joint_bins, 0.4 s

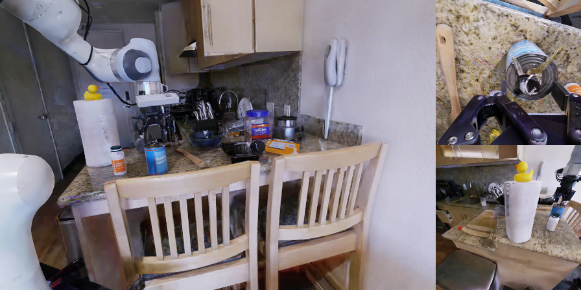R joints 31 -11 -31 -128 -2 121 -52, 505 3 127, 5 5 -100, -79 61 -1, 64. Camera -165 -552 330, 88 39 -27, 39 -92 -6

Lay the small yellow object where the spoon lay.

134 135 126 150 139 118 124 184
